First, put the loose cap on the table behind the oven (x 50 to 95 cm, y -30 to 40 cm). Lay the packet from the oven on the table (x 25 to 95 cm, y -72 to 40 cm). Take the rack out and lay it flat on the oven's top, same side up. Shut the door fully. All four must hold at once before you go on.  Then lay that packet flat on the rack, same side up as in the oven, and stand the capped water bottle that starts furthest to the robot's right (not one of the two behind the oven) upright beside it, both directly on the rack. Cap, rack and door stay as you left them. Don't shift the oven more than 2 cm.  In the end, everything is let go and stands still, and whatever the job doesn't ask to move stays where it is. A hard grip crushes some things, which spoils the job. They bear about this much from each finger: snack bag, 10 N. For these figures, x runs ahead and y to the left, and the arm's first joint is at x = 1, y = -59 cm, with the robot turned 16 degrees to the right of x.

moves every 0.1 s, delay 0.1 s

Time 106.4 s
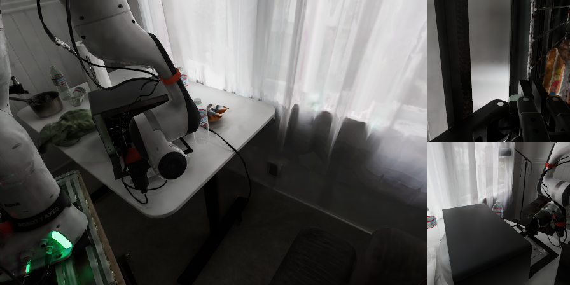C539 R431637423461546580479411541008e420495370

R498499500
R498499500
R498499500
R498499500
R498499500
R498499500
R498499500
R498499500
R498501501499500499514
R498502502498500499510
R497503505498500499510
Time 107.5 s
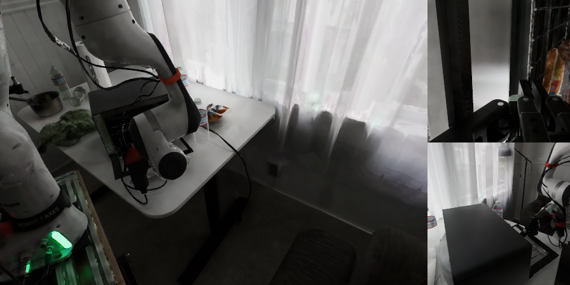C539 R431637422461547579479412542016e420495370

R497501510
R499501511
R500500510500500499481
R502500509500501499481
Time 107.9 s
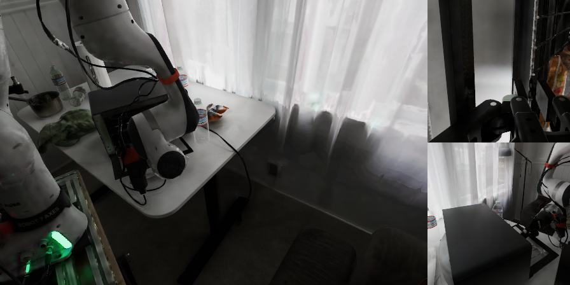C539 R430638422460547578478412542016e419494370

R502500509500501499484
R503503507499501499489
R503503507499501499489
R503503507499501499489
R504503507
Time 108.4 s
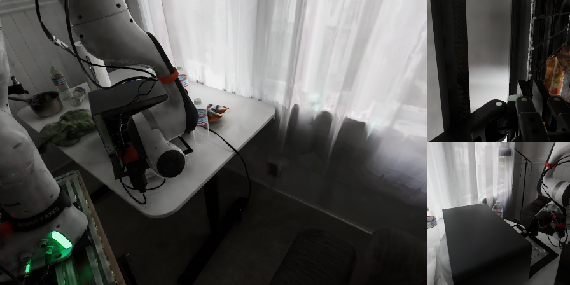C539 R429637423460547579478412541011e419494370

R504503506
R504503506
R504503505
R504503505
R504503505
R504503505
R504502505
R504502505
R504502505
R504502505
R504502505
R504502505
R504502505
R504502505
R504502505
R504502505
R501500502
R498499498501502500490
R499497494502502501490
R499496489503501501490
R501496485503501502490
R502495483504501502490
R504495481504501502490
R505495480505501502490
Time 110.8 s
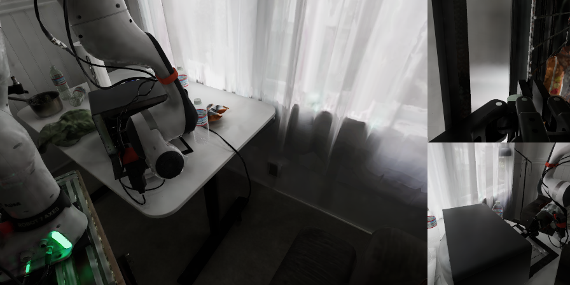C539 R429637422460547579479412541010e419494369

R505495481505500502490
R505495482505500503490
R504495484505499502490
R503495488504499502490
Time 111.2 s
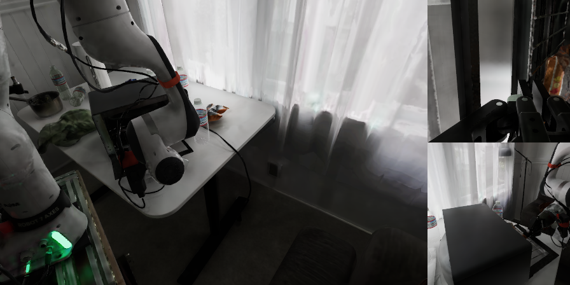C539 R431636418461545580480411540010e420494368

R502496490504499502490
R502496492504499502490
R501496492504499502490
R501496492504499502490
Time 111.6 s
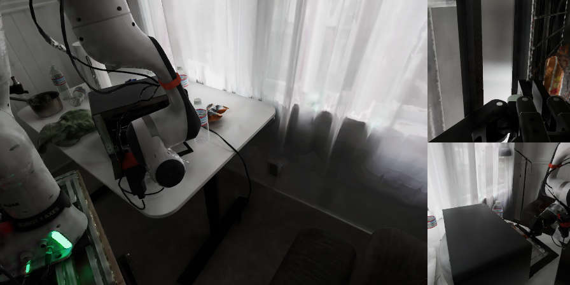C539 R431636418461544581480410540010e421495368

R502497494503499501490
R502498496
R502499499
hold
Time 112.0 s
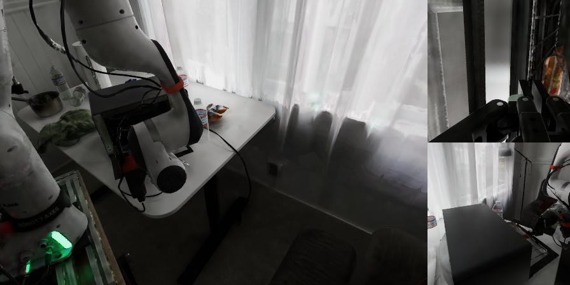C539 R431635415460542581481409537009e423495368

R500499502
hold
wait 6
R500498500505500503491
R501496499511500505491
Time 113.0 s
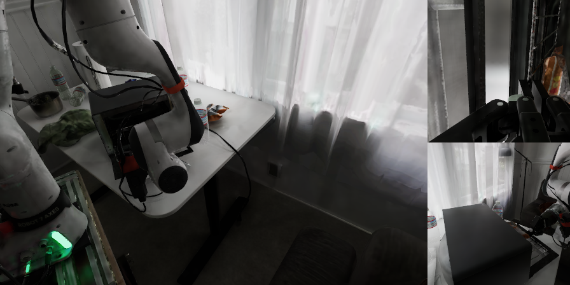C539 R431635416459541582481409536009e424497368

R502495495515500508491
R505497489517500509491
R507500485516500509492
R508500484514500508493
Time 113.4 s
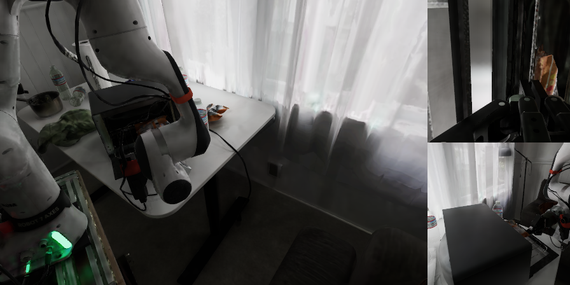C539 R431632416457525587488403522006e430501370

R508500484510500506494
R509499483507501504494
R508497486506501503495
R507495489505501503495
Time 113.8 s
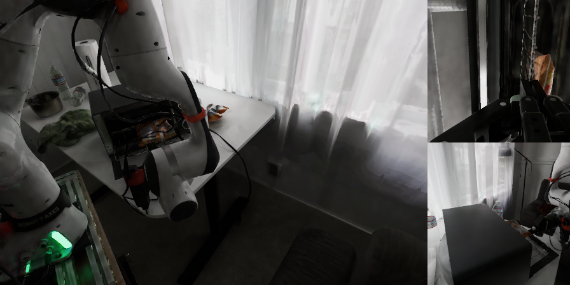C539 R433632412456516588492401514005e438508370

R507494490505500502495
R506495491504500502495
R505496493503500502495
R504498495
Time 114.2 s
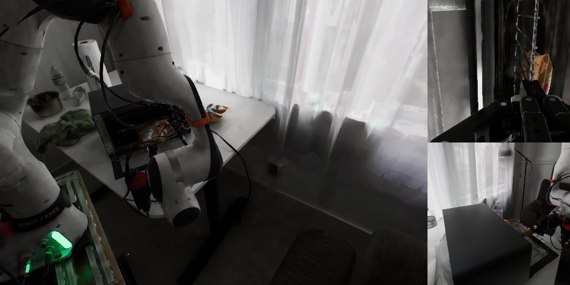C539 R434631410455513588493401511004e440509370

R503498496
R502497497
R502497497
R502497497
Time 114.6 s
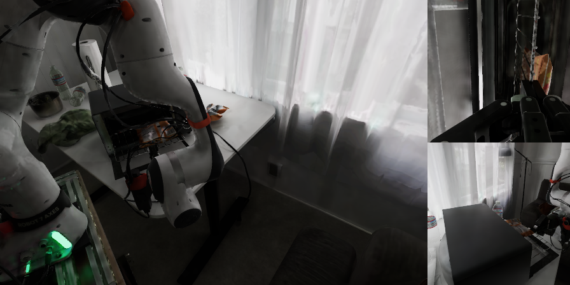C539 R434631410455512588494401511004e440510369

R502498498
R502499499
R501499500
hold
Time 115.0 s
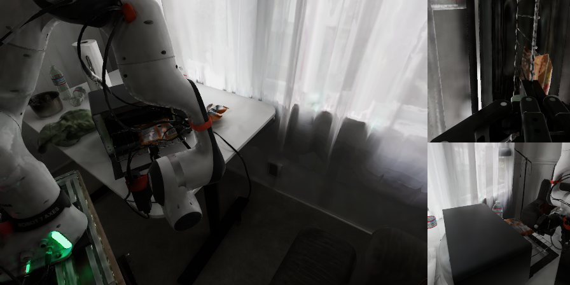C539 R435630409456511589495401509004e441511369

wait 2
R502499496
R504498491
R507496485
R510495481501501500496
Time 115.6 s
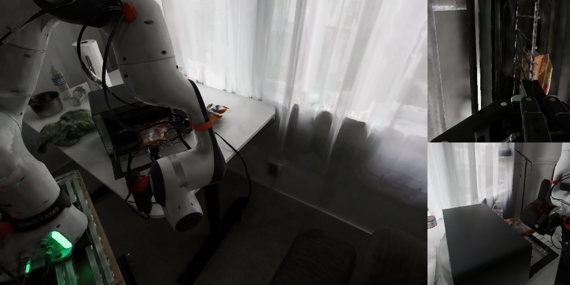C539 R435630407455511588495401509004e441511368

R513494477
R515494474502501501496
R517496467
R519498461
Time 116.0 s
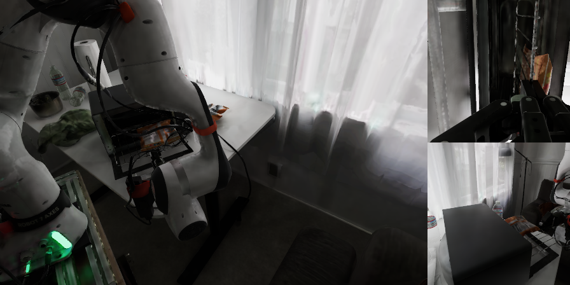C539 R439628400455509589496400508004e443511365

R519500459501499500496
R519502457
R518504456501497500496
R517505456500496500496
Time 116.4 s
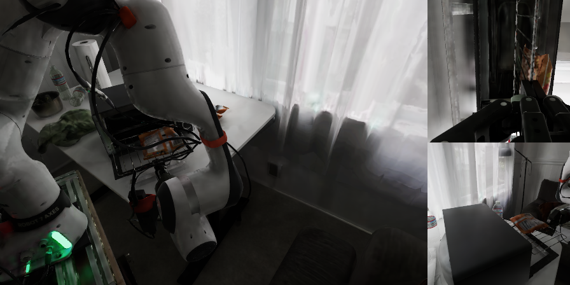C539 R444627386454509589495400508004e447514360

R513506468500497500496
R514506468500497500496e514515484
R514505466501497500496e514516482
R516505460501496500496
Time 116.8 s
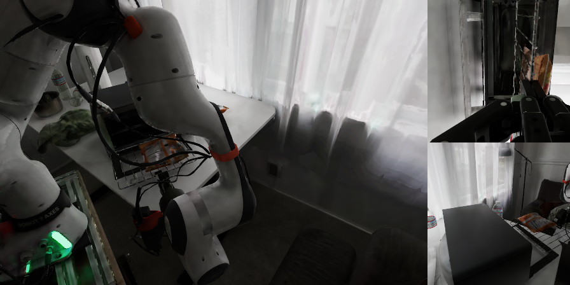C539 R447628375452510587495400508004e451518355

R514504469
R515505467
R515505465501497500496
R516505460500496500496
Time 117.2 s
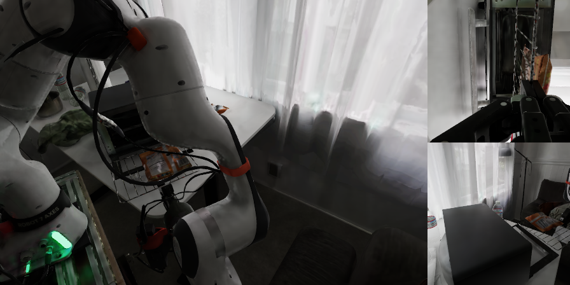C539 R451629364450509586495400508004e454521349

R514505469500497499496
R516505467500497499496
R516505465501497499496
R517505459501496500496
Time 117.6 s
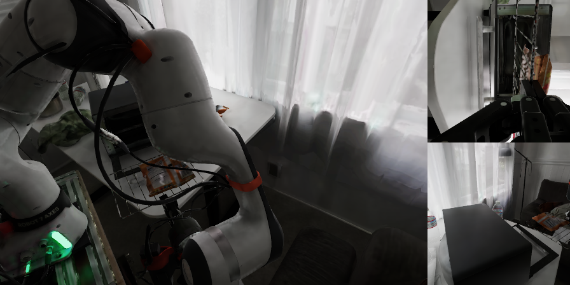C539 R455630353448510585495401509004e457526345

R515504468501497500496
R516509467500497499496e508519477
R516512465500497498496e508521476
R518514464499496498496
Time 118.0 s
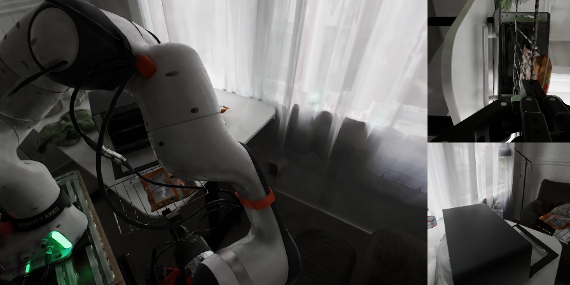C539 R458631342446511583494401510004e459530339

R517522470498497497496
R515528478497498496496
R512530487497498496496
R510529493497498496496
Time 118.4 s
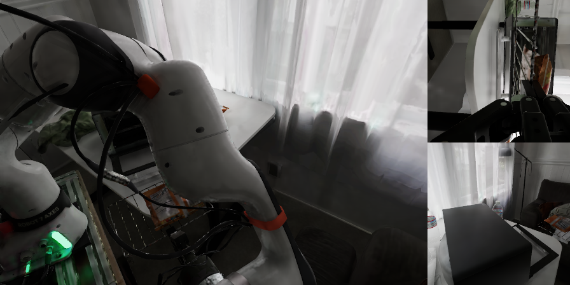C539 R461636333445515582492401513004e461535335

R507518500494498494496
R506507504491499491496
R505496508489500490496
R503487511489500490496
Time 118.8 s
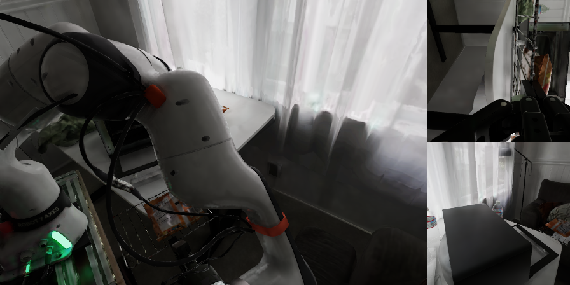C539 R462641330444522580488403519004e461536335

R502483514491501491496
R501484515492501492496e480456514
R500489514494502494496e484465509
R499494511496502496496
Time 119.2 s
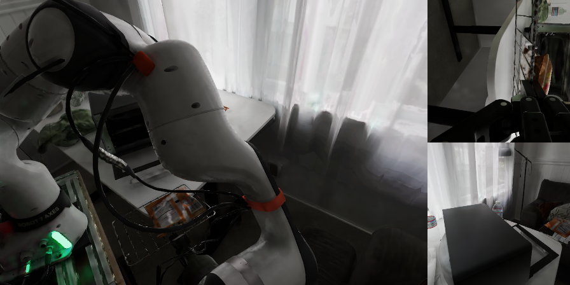C539 R462637331445531577482405525004e458529339

R499496510497502497496
R499499508497502498496
R500500508497501498496
R501499508497501498496
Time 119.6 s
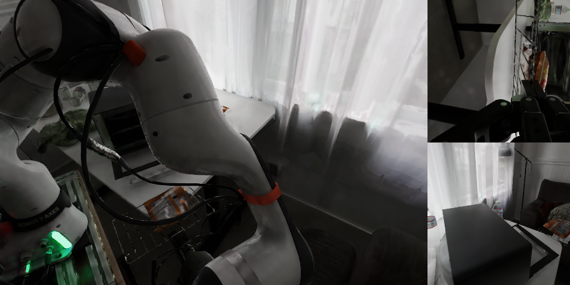C539 R462637332446532578481405526004e457526340

R502498508
R502497507
R502498505
R502499503
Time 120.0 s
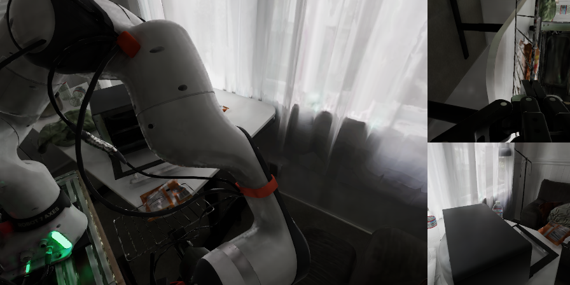C539 R462636334446535577479406528004e456524341

hold
R501502499
R501503499
R501503499
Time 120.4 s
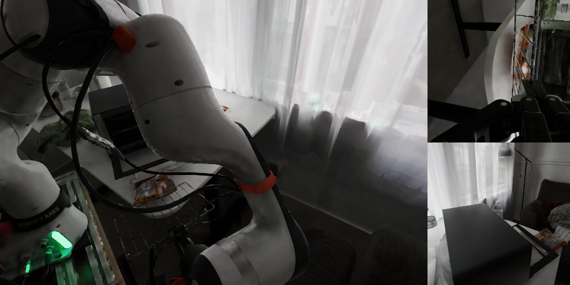C539 R462636334447535577479406528004e455522341

R501503499
R501502499
R501502499
R501502498
R501502498
R501502499
R502502499
R502502500
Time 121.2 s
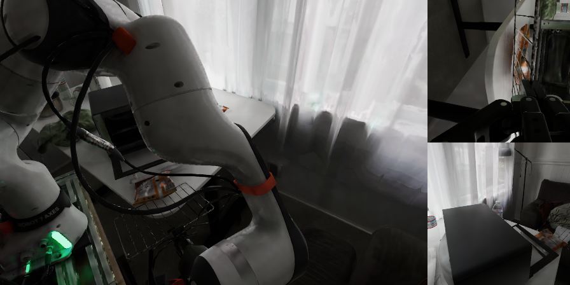C539 R462636334447535577480406528004e455523340

R502501500
R502500500
R502500499
hold
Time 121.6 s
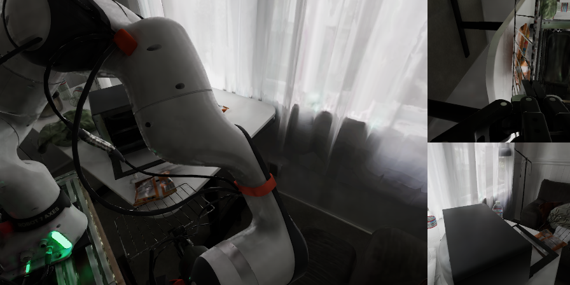C539 R462636334447535577480406528004e455523340

hold
hold
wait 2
R508499488
R517499476
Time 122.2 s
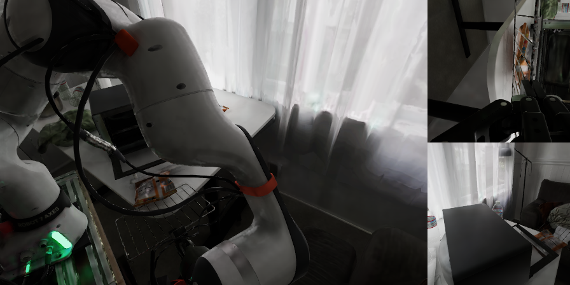C539 R462637334447535577479406528004e456524340

R516498476
R519494470501500502496
R520490467502500503496
R515491474501499503496
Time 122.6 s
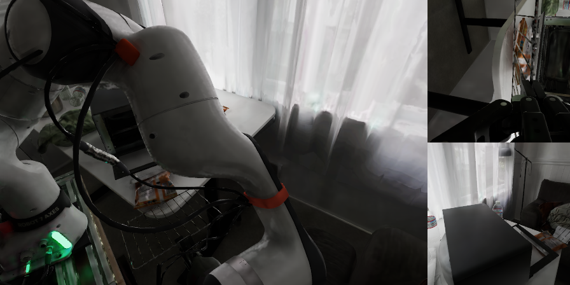C539 R468635326449535579479406528004e457527335

R509471483504500505496
R503451494507501507496
R495443517507501507496
R488443534506501506496e477457508
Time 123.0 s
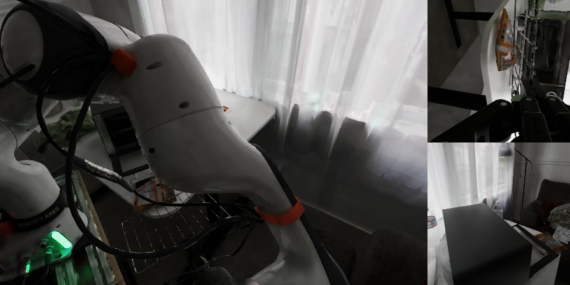C539 R472627323450527583484404521004e457527332

R483451545503500505496e473451515
R478457552502500504496
R475463554501500504496
R477473541
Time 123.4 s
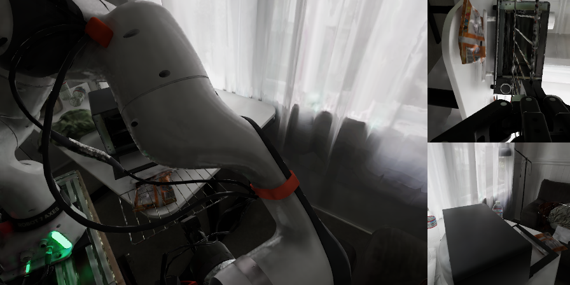C539 R470615334450520584488402516004e453519334

R478477540500500502496
R479479541
R479478545500502501496
R483482538
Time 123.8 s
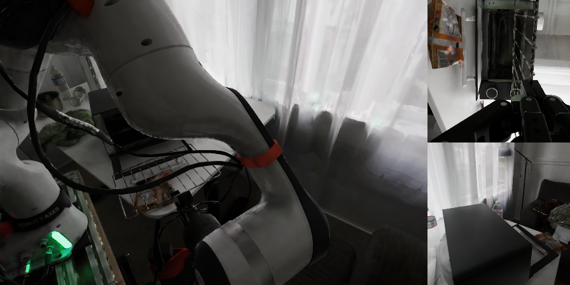C539 R466609344449517584490401514004e448512339

R483480541499503501496
R483479543499503501496
R481476547500503501496
R483481539
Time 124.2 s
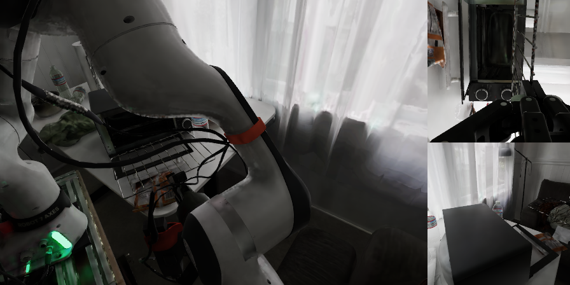C539 R463604354450514585492401512004e443506342

R482480540
R482480542499503500496
R481478547500503501496
R483481539500503501496
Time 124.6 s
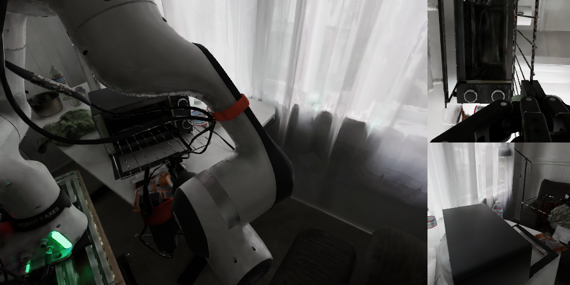C539 R460599365451513586493401510004e436500344

R481482541
R479483543500503501496
R477482548500503501496
R479486539
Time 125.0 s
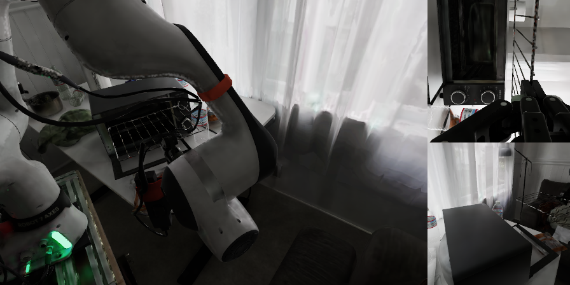C539 R457595375452510587494401508004e430495345

R478487540
R477488542
R475487548499502501496
R477489539
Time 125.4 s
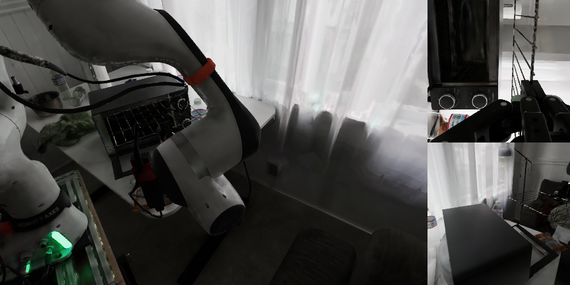C539 R454592386452509587494400507004e423491346

R475491540
R474493541
R472494546499502501496
R475495537
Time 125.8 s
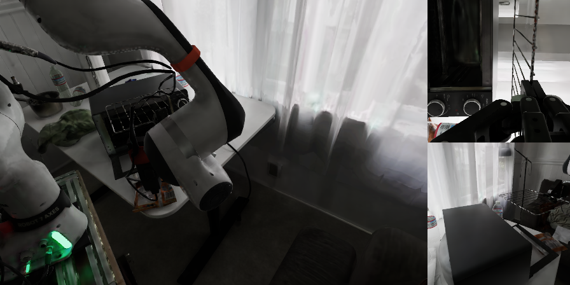C539 R449590397453508588495400507004e418488346

R473496537
R473498539
R470499543
R473499535
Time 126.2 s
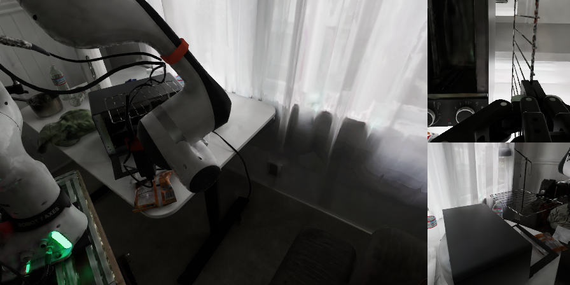C539 R444589408453508588495400506004e414487347

R471500536
R472500537
R470501541
R473501532
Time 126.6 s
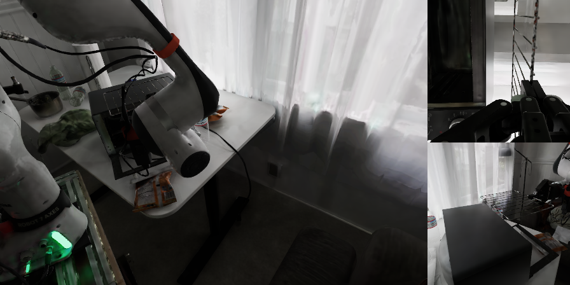C539 R439590419453507588495400506004e410486348

R471501533
R471501535
R469502540
R472502531
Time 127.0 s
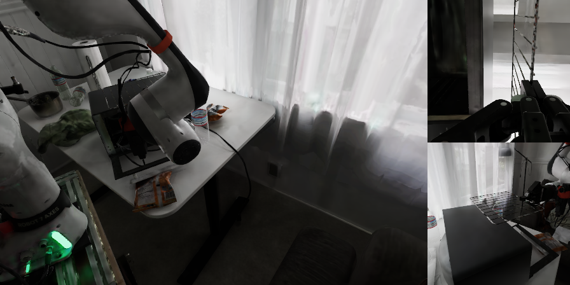C539 R434590429453507588495400505004e408485350

R471502531
R472503532
R470503537
R473503528
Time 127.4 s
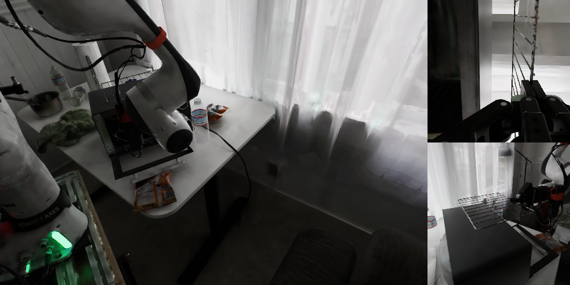C539 R429590440454507588496400505004e407485353

R472509528497500500496
R473515529496501499496
R477515522496501499496
R480524513495500498496
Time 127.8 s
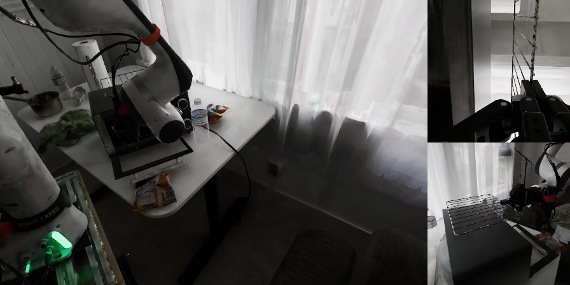C539 R424591450454508588496400506004e406485356

R486531504494500498496
R491525500490500495518
R492517499487500493518
R491509501482499490517
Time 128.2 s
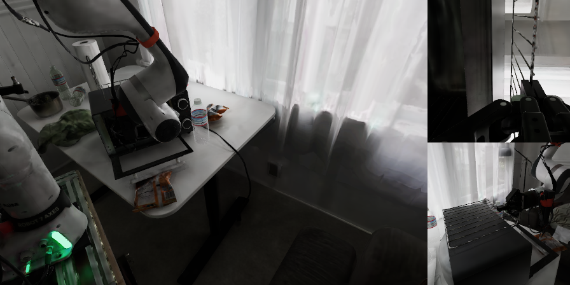C539 R422598451455515588493401513013e404485357

R490503501478499488508
R489499499476499487500
R488499495474498486500
R489500488474498486500
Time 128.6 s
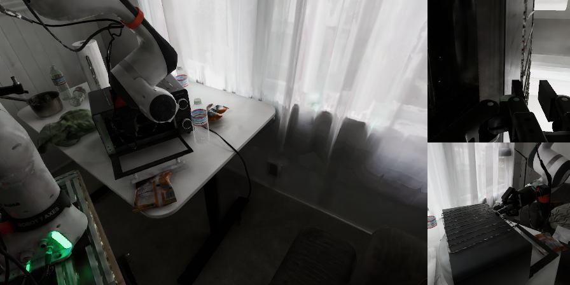C539 R423599454458537583483407533022e397483352

R492502483474499486500
R495502479479499489500
R497502476485500492500
R498503475490500495500
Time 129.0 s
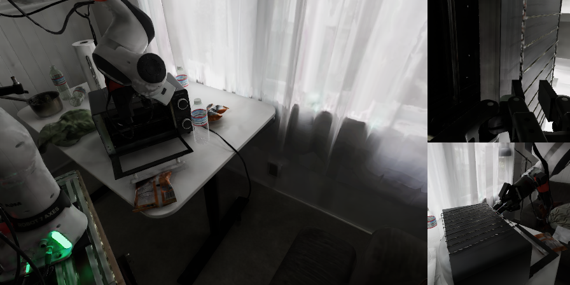C539 R423598453462557573473418550022e389481345

R498506475493500496500
R497507476493499497500
R498506476494499497500
R500505476494499497500
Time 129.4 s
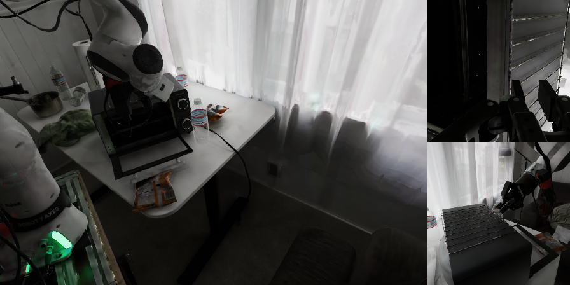C539 R423598450463561570472421554022e386481342

R500505478495500497500
R498504480495500497500e486500489
R496505483496500497500e487500490
R495505485496499497500
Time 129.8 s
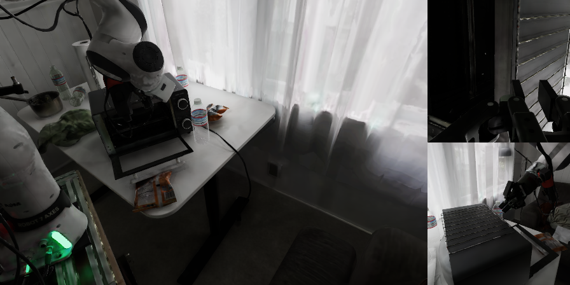C539 R425598447464562570471422555022e385481341

R493505486497499498500
R493505487497499498500
R494504489497499498500
R497502492
